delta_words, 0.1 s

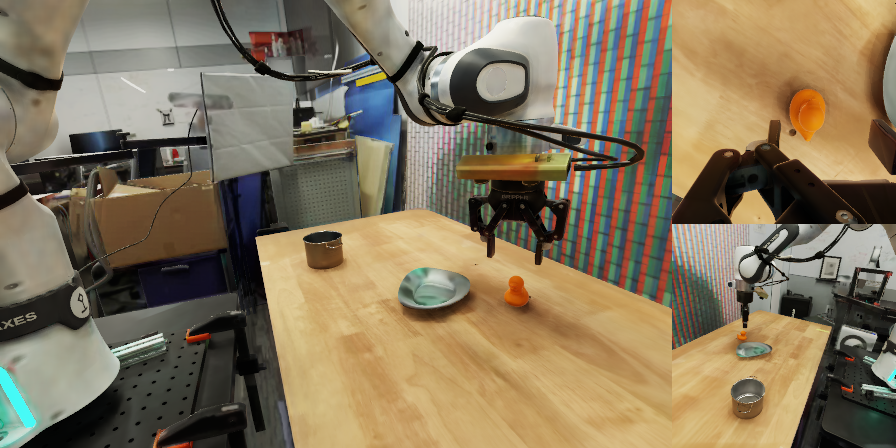R 268 243 547, 0 100 0, -79 0 62, 63. Camera 334, -3 28 96, 99 10 0

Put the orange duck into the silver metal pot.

R right 5 down 1 ccw 1 open 1
